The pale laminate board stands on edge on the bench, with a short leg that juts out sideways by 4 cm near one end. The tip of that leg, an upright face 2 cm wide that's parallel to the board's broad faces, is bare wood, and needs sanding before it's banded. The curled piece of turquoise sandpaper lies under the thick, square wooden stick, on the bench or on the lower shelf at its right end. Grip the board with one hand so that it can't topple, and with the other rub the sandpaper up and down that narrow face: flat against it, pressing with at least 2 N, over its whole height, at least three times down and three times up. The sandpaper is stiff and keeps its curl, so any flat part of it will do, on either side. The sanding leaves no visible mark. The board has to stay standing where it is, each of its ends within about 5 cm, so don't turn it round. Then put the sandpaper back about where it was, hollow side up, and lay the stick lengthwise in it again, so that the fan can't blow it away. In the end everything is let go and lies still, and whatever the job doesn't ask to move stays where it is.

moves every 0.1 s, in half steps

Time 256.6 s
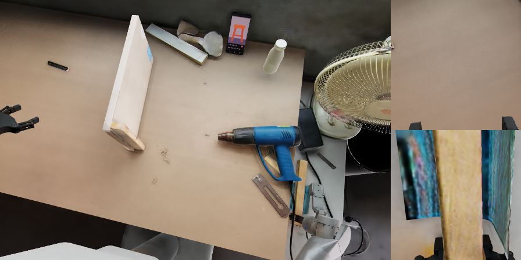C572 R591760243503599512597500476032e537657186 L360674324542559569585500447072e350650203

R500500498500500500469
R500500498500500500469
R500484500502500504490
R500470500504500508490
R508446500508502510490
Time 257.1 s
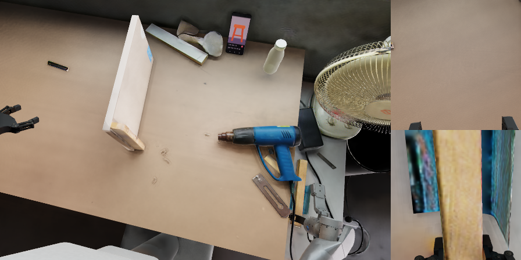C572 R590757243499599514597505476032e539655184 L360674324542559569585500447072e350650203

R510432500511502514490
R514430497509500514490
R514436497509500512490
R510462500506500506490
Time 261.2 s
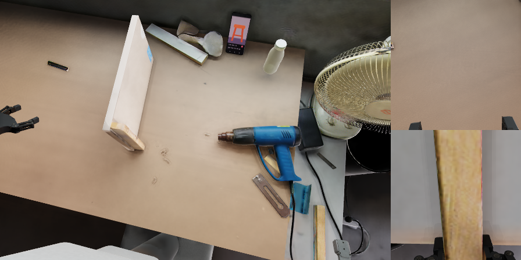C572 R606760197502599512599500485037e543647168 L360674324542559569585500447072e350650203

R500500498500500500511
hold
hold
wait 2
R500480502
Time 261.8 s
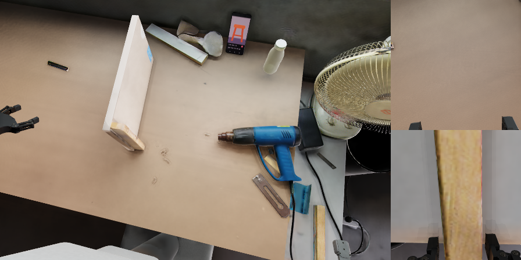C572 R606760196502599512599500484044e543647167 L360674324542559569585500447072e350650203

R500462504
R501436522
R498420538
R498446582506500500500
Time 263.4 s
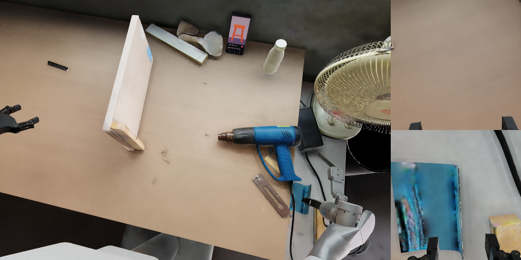C572 R602746257505598519597500475044e544653193 L360674324542559569585500447072e350650203

hold
R498520498496500502481
R498538496492502502481
R498548498488502503488
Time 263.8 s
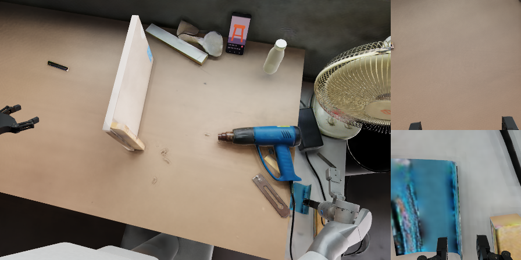C572 R602751256504599515597500475026e545653197 L360674324542559569585500447072e350650203

R496550502486500505500
R496540504488500505500
R498530504492500504500
R498516504
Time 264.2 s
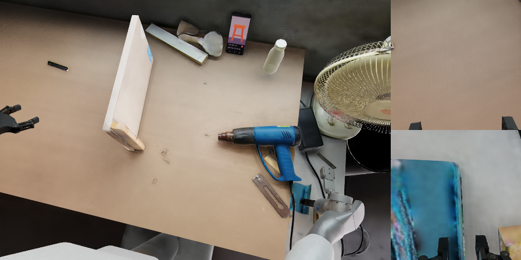C572 R601759256502600508597500475025e547650209 L360674324542559569585500447072e350650203

R500502504
hold
hold
hold
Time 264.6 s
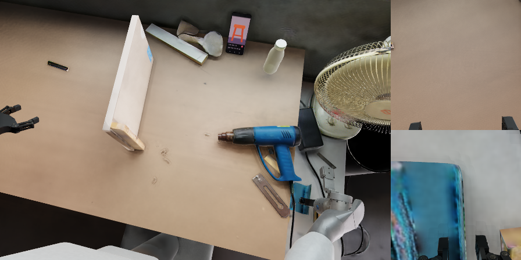C572 R601760256501600508597501475025e547650210 L360674324542559569585500447072e350650203

R500500500500500498475
R500500500500500498475
R498500500500500500487
hold
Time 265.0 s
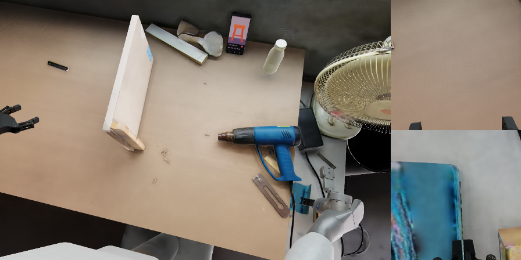C572 R601759256502600507597500475001e547650208 L360674324542559569585500447072e350650203

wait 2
R502482500
R504464502504500498500
R518434499514500493500
R526412495522500493500
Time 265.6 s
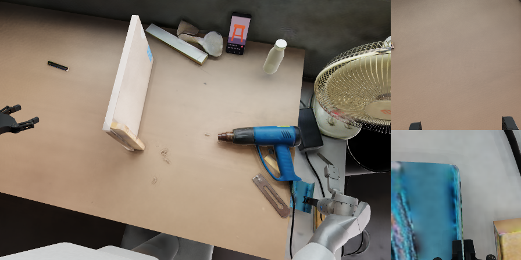C572 R602750257503599514597501474001e546652199 L360674324542559569585500447072e350650203

R534396490531498489500
R532390493539498486500
R524408489533500488500
R514428489528500491500
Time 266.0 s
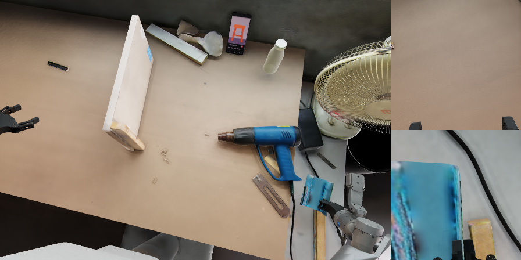C572 R608729257511592539597499475001e543652181 L360674324542559569585500447072e350650203

R506464494514500495500
R502492494
hold
hold
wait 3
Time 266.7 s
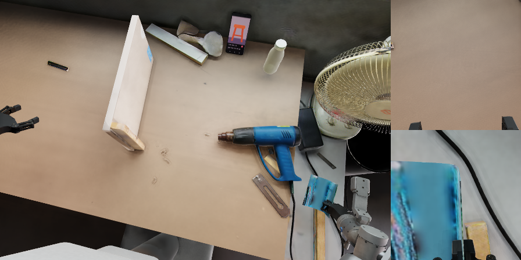C572 R608726256512590542597499475001e541653177 L360674324542559569585500447072e350650203

R500468506510500500500 L500500500500500500472
R501434514518498497500 L500500500500500500472
R507392520528498493500 L500500500500500500482
R507368524536498490500
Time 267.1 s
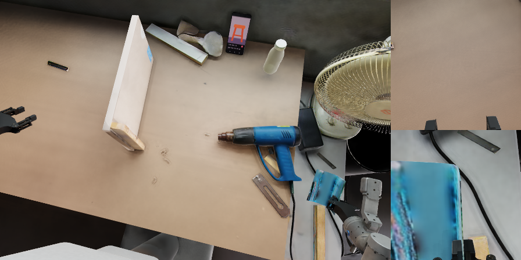C572 R608710260513582556597500476001e538653173 L360674324542559569585500447045e350650203

R503356526540496490500
R497356528540496490500
R468370540538490492500
R438384551538482496500
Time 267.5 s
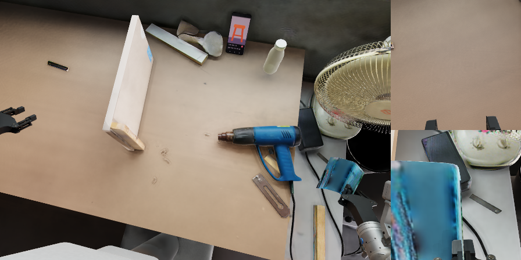C572 R603683268512562577599502483001e532654169 L360674324542559569585500447045e351650202

R407412558532474499500 L516498493504500498500
R391436561528470499500 L531496487508498496500
R377452564524468501500 L551494476512498493500
R375458564524468501500 L565492469514498491500e554512445
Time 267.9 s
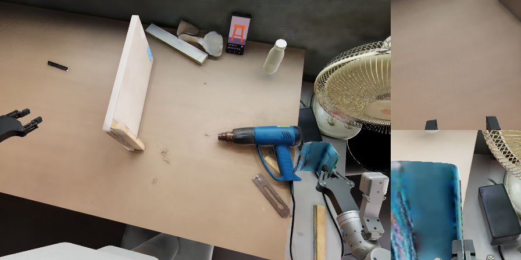C572 R580670281494546589600503505001e527657170 L367673321543553573586501448045e358653196

R369458564524466501500 L576494462516498491500e565510437
R367462560522464503500e496502502 L582494458516498491500
R362468552518460503500e510496500 L584492458516498489500
R364478540514458501500 L584492460516498489500
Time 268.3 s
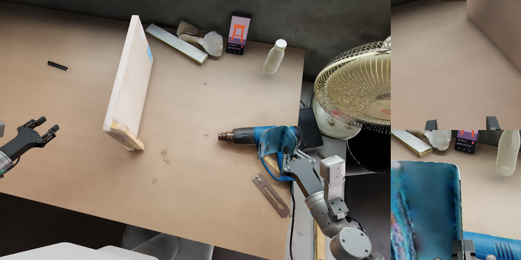C572 R552663292469532590595502532001e525658171 L384671313545540580587502450045e372653183

R357482533514454503500 L584494460515496487500
R355484527512452503500 L584492458517498487500
R355494515506448504500e549486514 L582492458516498489500e533446430
R354500507504446504500e565480519 L582494460516496489500e513438433
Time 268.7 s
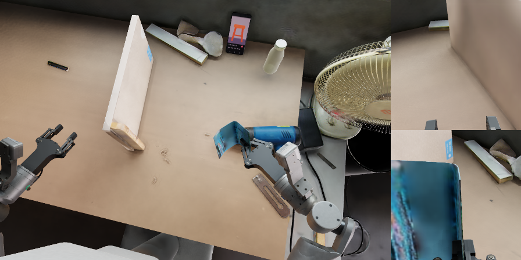C572 R522660296438524575577501564001e531657176 L400668306545525586588502453045e385647170

R356510501502446502500 L588498454514500489500
R352508499504444504500 L586496456513498487500
R354504499504444504500e545492574 L582492458515498487500e514450461
R356504501504444504500e546488588 L584492458515498487500e495454468
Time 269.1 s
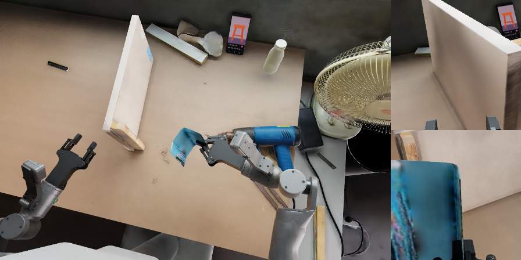C572 R491661296413520545546501589001e538656187 L416666298545511589589502455045e390637161

R372508500504450500500 L578500458512500489500
R382504500502454502500 L568498465512498489500
R408500502502466502500 L551500476510498492500e482486493
R432498505504474502500e513484563 L541500480506500494500e460494500
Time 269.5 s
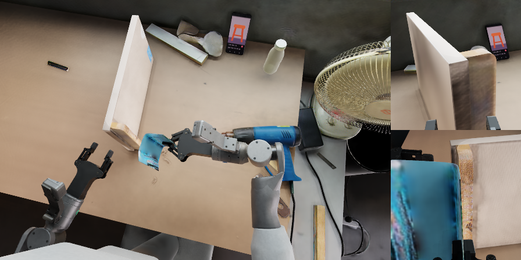C572 R469662295403518518518500598001e539656203 L428665292543501590590500457045e390632158

R468498503502486502500e522482535 L527502485
R496506504 L510502494
R504502502
hold
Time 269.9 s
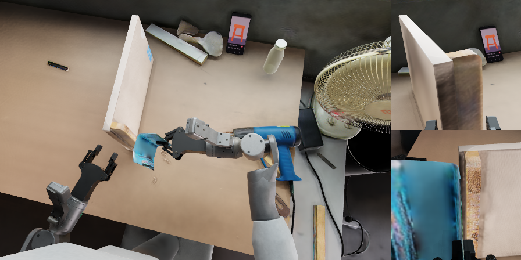C572 R466662295403518514514500599001e541654208 L430665291544500590590500456045e388632159

hold
R494500510500502506500 L502500510500492500500
R487500521503502512500 L505500520500482500500
R476498537503500520500e488498537 L508496534500474498500e521520511
R468496546503500528500e482496551 L508496540500470496500e515530519
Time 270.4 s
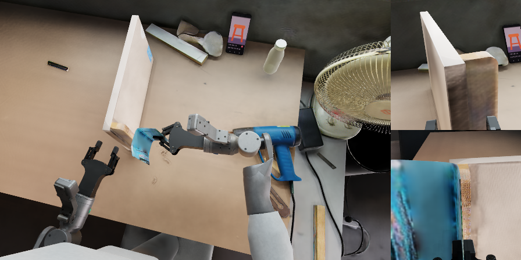C572 R463661300401506514514499599001e538655212 L430665296530500595595501470045e392634160

R462502548501500524500 L516494539500480496500
R456504546501500520500 L512498539500484498500
R460498536503498512500 L506496534502488500500e491536528
R465498526e500486536 L507496526502492498500e477534527
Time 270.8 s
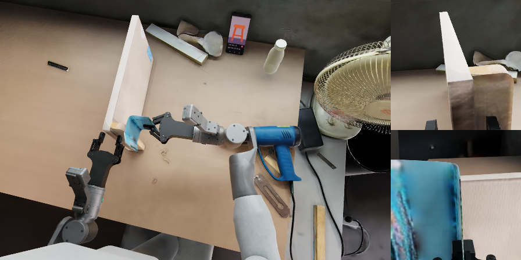C572 R455661308401493514514500599001e532656220 L432665303519500598598500481045e394641164

R483498513e513486519 L507496512
R496506502 L506498504
R502504500
hold
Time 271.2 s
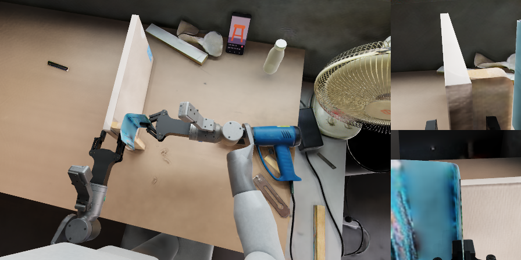C572 R454662309401494514514500599001e533654223 L432665303518500598598500482045e393642166

hold
L500498502500500500460
L500500502500500500460
L498500502500500500468
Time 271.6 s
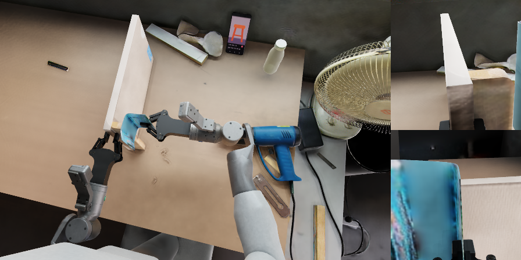C572 R454662309401494514514500599001e533654223 L432665304518500598598499482021e393643166

L500500500500500500479
L500500500500500500479
L500500500500500500479
R492500500
R484500501498500502500
R482498501 Le457512514
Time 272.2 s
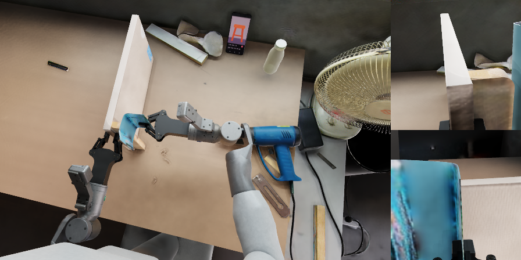C572 R452662309401494514514500599001e533654223 L432665304518500598598499482021e392643166

R484500501e512490509 Le443516521
R490500502e514490507
hold
hold
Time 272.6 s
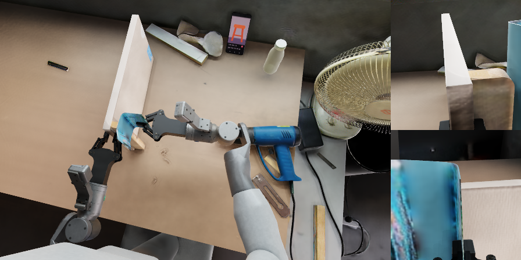C572 R451661309401493514514500599001e534653224 L432665304518500598598500482021e387644168

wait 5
R498510498500500494500
R496518498499498488500
R496524498497498484500
R496524498497500484500e524484507
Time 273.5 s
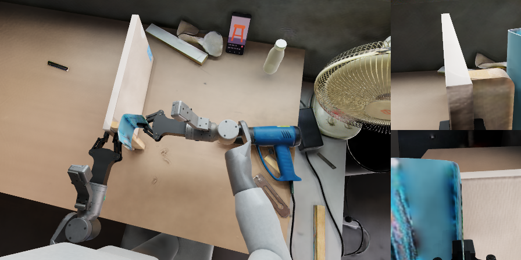C572 R451664310401501514514500599002e536652225 L432665304518500598598500482021e387644168

R496530498497500484500e526482507
R496534496497498482499
R498538496497498482500
R496542496497498484499
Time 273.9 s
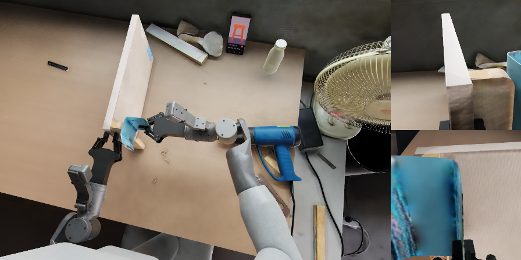C572 R451671310402513513513500599002e539649226 L432665304518500598598500482021e387644168

R496552498497500486500
R494560498497500486499
R494566498497500486499
R494570500497500486499
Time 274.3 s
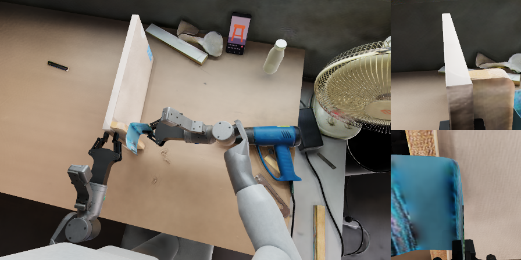C572 R451684310404523514514500599002e538649227 L432665304518500598598500482021e386645168

R492544498498500490499
R494544498
R494560498
R492548496
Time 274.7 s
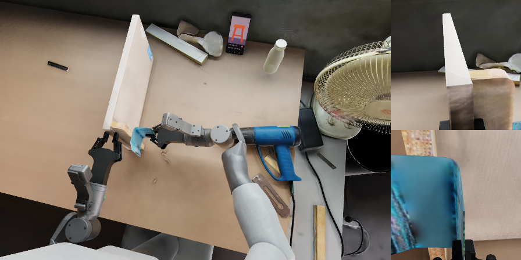C572 R451694310405527514514499599002e535650229 L432665304518500598598500482021e386645168

R490540496
R490548496e475500521
R490508494e498496508
R492454496
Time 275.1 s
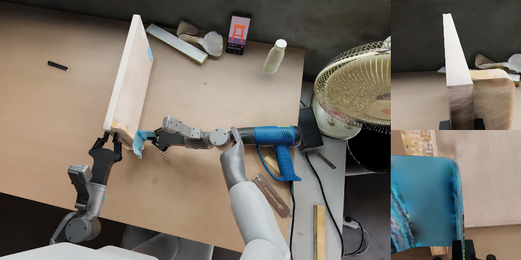C572 R450699309405528513514501599002e534650230 L432665304518500598598500482021e386645168

R492404500
R492382502504498506499
R492372502504498506499
R494372504
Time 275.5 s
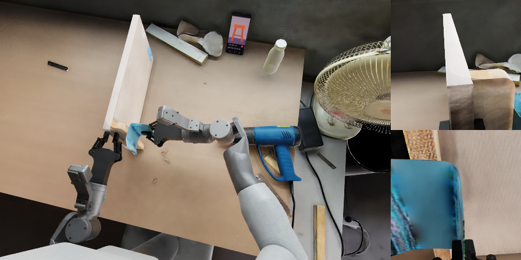C572 R450679309405528513514502599002e541647227 L432665304518500598598499482021e386645168

R494378504
R496388502504500504499
R498438500
R498482500
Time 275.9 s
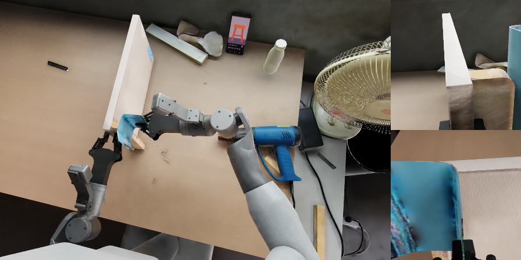C572 R450664309405527513514500599001e546644227 L432665304518500598598499482021e386645168

R496508500
R494518500
R494526498
R492530496
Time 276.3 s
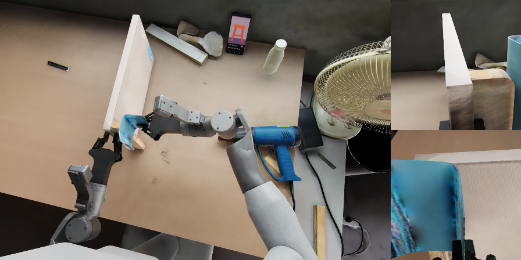C572 R451667310404526514514500599002e545645227 L432665304518500598598499482021e386645168

R492536496
R492542496
R492556494
R492564494
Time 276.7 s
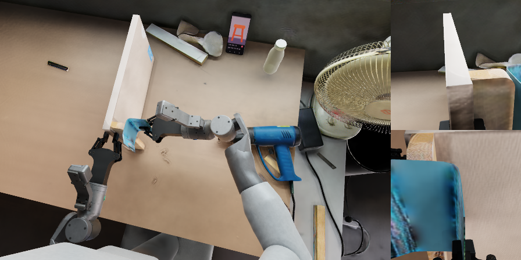C572 R450676310404526514514499599002e542646228 L432665304518500598598499482021e386645168

R490572494
R488574495
R490548492
R486564493e470512509
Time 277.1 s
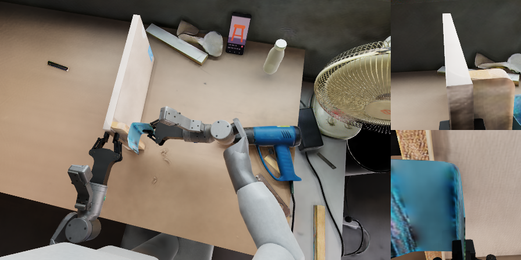C572 R451686311404526514514499599002e539648229 L432665304518500598598499482021e386645168

R488586491
R488552491
R490544492
R492552494
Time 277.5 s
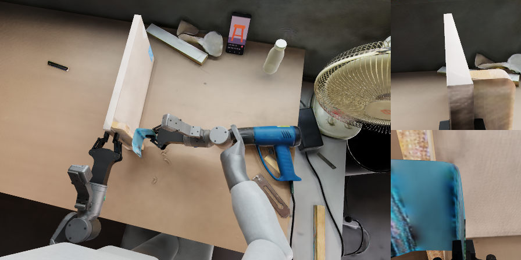C572 R450698310404526514514499599002e534650230 L432665304518500598598500482021e386645168

R494510494
R494454496
R492404500
R492382502
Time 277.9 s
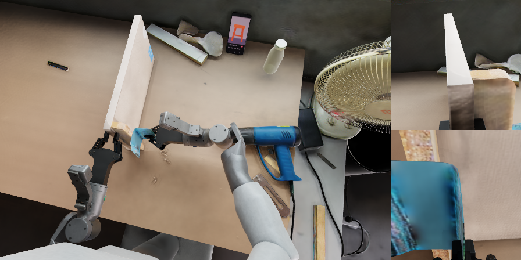C572 R450690309405528513514502599002e538648229 L432665304518500598598499482021e386645168

R490372502504498504499
R488368505506498504499
R492374504506498506499
R492378502506498508499
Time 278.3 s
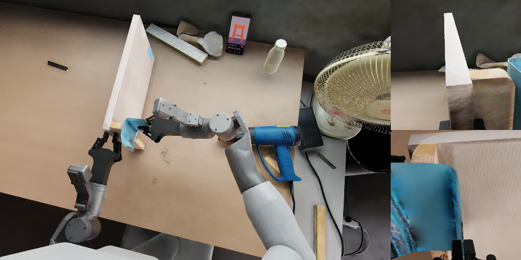C572 R450670309405528513514502599002e544645228 L432665304517500598598499483021e386645168

R492422500504498506499
R490462500
R492482498
R492482498
R500500500500500500500
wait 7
R498504500
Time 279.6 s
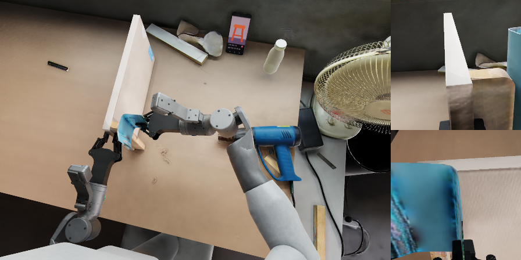C572 R450665310405528513514501599001e546643228 L432665304518500598598499482021e386645168

R498512498
R498520498502500500500
R496524498
R496526498
